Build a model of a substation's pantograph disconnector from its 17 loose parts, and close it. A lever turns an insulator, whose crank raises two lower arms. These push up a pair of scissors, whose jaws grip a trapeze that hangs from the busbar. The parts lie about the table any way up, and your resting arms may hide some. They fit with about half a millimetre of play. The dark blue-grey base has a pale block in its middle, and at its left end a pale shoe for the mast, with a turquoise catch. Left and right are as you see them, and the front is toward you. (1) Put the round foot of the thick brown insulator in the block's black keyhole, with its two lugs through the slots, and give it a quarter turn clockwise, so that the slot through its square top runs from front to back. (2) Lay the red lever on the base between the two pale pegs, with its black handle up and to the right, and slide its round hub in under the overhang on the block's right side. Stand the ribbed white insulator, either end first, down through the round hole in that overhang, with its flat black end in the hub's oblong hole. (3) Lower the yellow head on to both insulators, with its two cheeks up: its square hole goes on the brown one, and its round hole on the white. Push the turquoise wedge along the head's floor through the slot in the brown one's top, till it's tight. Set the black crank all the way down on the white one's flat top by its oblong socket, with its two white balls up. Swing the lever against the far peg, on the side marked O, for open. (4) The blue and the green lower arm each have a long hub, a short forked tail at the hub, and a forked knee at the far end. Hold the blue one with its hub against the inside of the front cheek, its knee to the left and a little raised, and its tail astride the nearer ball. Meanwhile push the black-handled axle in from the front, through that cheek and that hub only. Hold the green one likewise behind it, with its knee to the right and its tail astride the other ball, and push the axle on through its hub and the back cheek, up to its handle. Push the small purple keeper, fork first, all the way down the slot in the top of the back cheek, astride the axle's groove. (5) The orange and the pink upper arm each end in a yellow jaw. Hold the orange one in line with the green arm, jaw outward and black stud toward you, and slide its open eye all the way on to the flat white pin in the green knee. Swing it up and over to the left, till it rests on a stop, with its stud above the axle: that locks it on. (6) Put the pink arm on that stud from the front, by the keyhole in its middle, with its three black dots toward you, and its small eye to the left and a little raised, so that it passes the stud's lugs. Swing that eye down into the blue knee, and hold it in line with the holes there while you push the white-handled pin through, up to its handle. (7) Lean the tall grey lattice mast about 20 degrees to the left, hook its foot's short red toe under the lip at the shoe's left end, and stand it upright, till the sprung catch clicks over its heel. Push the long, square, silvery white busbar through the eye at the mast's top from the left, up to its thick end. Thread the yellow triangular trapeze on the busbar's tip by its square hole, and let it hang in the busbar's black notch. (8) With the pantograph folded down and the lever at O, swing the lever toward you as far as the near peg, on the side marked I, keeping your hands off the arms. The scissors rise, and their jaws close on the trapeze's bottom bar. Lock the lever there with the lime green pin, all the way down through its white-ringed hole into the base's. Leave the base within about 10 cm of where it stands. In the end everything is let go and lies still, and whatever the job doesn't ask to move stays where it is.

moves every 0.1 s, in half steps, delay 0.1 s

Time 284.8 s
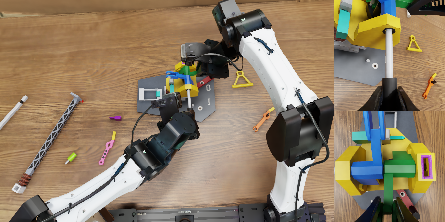C571 R516690344455589499498500600015 L509693315537560571585448501015

R496502500 L495498518
R493498504 L495498518
R493492508 L495498518
R491488509504500498490 L495498518
R495484512 L495498518
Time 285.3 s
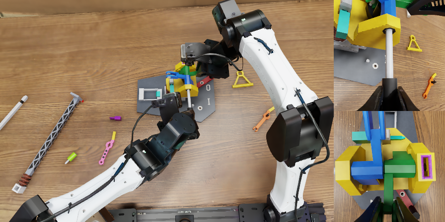C571 R516690344456590499498500600015 L509693315537560571585448501015

R499482512 L495498518
R503480512505502502490 L495498516
R508478512506502504490 L495498516
R508482507505502502490 L495498516
R511486504 L495498516
R508490503 L495498516
R504494500503502501490 L495498516
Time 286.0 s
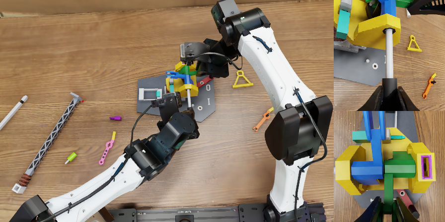C571 R516690345456590498497500600015 L509692316537560571585447501015

R499498498 L495498516
R499500498 L495498516
L495498516
L495498516
L495498516
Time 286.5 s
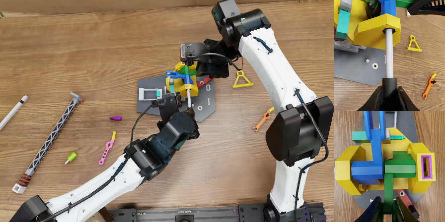C571 R516690345456590499497500600015 L509692316537561571585447501015

L495498516
L495498516
L495498516
L495498516505498502490
L495498516505498502490
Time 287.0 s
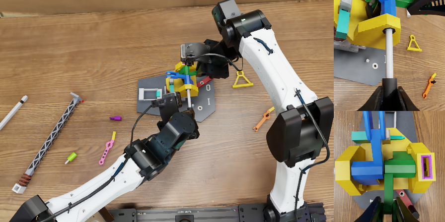C571 R516690344456590500498499600015 L509693316537561570585447501015

L495498516505498502490
L495498516
L495498516
L495498516504498503490
L495498516504498503490
L498498514
L501498511
L503498510
L504498509
L505500511
L506500513
L505498515
L505498515
L504498518
L503498519
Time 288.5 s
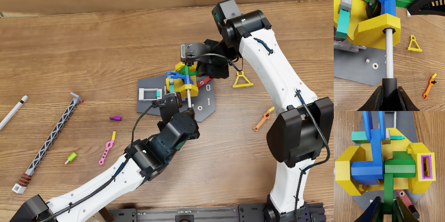C571 R516690344456590500498499600015 L509693315536561571585448501015

L503498519
L503498519
L503496519
L503498519
L503498519
L503498519
L503498519
L503498519
L503498519
L503498519
L503498519
L503498519
L503498519
L503494512500500500490
L502490504497500499490
L502490504
L502488504496498497490
L504486503496498495490
L504488507
L503490512497498495490
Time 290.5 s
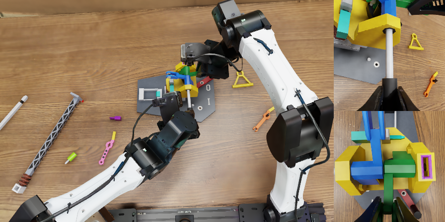C571 R517690344456590499500501600015 L509692315536563569586449502015

L503490514
L504490518
L503490521
L504492522
L503492525
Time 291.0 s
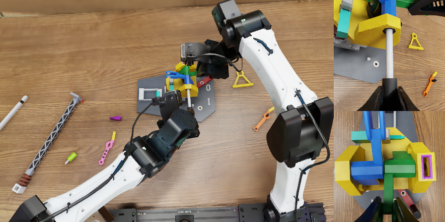C571 R517690344456590500500500600015 L509692316536564568586449503015

L504492527
L504492527
L503492525
L502492526
L502492526
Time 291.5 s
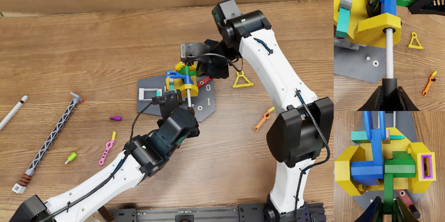C571 R516690344456590500499500600015 L509692316537564567586448503015

L502492526
L502492526
L502490526
L502492526
L502492526
L502490526505498497490
L502490526505498497490
L502492526
L502492526505496497490
L489476528509490500490
L477462531513484500490
L477460531514486497490
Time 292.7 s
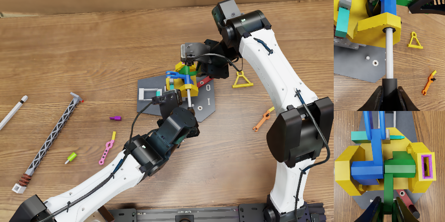C571 R516690344456590500499500600015 L509692316537565567585448503015

L477460531514486497490
L477462531513486498490
L476464534513486500490
L478466537513486500490
L478466542513486500490
L480466545513486500490
L479466548513486500490
L478466551513486500490
L480466554515484499490
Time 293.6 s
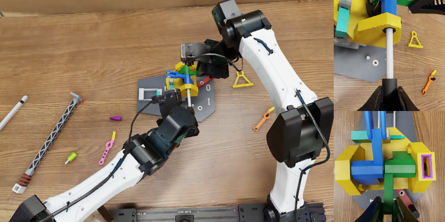C571 R517690345456590500499499600015 L509692316538565566585448503015

L480468550515484499490
L480468545516484501490
L480468545516484501490
L480468545516484501490
L480468545516484501490
L480468545516484501490
L480468545516484501490
L480468545516484501490
L480468545516484501490
L480468545516484501490
L479468544516484501490
L479468544514484502490
L479468544514484502490
L500500500500500500490
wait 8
L498490505
L497484508499502498490
L496482506
L495482509498504496490
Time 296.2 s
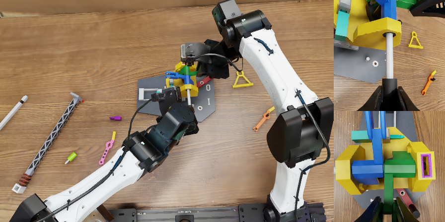C571 R517690344456590500499500600015 L509692317538566565585447503015

L495482507
L495480507499504498490
L496482506
L496482506
L497482508
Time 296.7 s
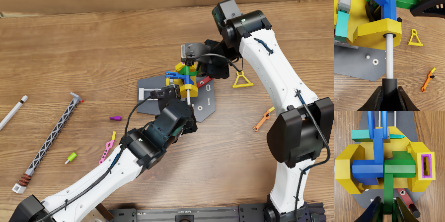C571 R517690344456590500499500600015 L509691317540568562585447503015

L497484508
L497484508
L498484505
L498484505
L498484505
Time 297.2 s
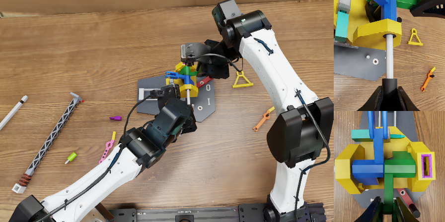C571 R517690344456590500499500600015 L508691317540568561585447503015

L498486505
L500486504
L500486504
L500486504
L500486504
L500488504
L500488504
L500488504
L500488504
L500488504
L500490504
L500490504
L500490504
L502490504
L502492504
L502492504
L502494504
L502494504
L501494502
L503494501
L503494501
L503496501
L503496501
L503496501
L503496501
L503496501
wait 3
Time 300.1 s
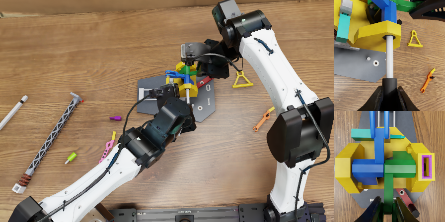C571 R517690345456590500499499600015 L508690318539567562585448503015

L502494508
L501492515502498499490
L502492517
L503492519
L502492523
L502494526
L503494530
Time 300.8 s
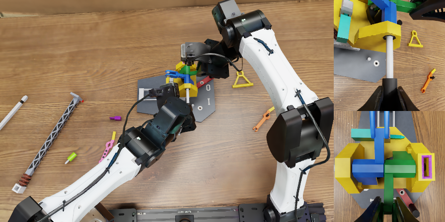C571 R517690345456590500500499600015 L508690318539568562585448503015

L502494532
L502494537
L503496538
L502496541
L502496541
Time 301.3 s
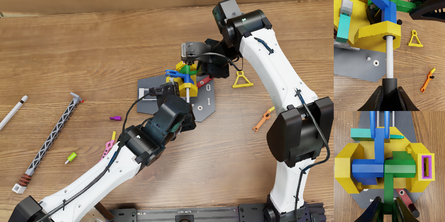C571 R517690345456590500500500600015 L508690318540568561585448503015

R498498496 L501496539
R497498495 L501496538505498497490
R497498495 L500496536506498499490
R497498495 L500496536506496499490
R497498495 L502496535506496499490
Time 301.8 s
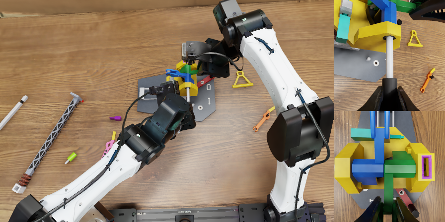C571 R517690345456590501500499600015 L508690319540569561585448503015

R497498495 L502496535506496499490
R497500495 L502496535506496499490
R497500495 L501496533506496499490
R497500495 L501496533506496499490
R497500495 L501496533506496499490
R497500495 L501496533506496499490
R497500495 L500496531504496500490
R497500495 L499496530
R497500495 L501496529
